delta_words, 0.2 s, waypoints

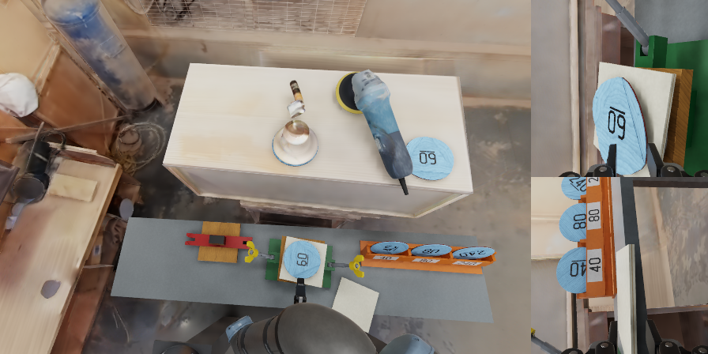R 236 1101 -160, 49 11 87, -6 99 -9, 28. L 77 932 -10, 12 57 81, -2 82 -58, 30. Camera 1770, -3 94 35, 100 3 0

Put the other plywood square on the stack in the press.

R right 0 open 1 L up 10 near 2 tipaway 0 open 1
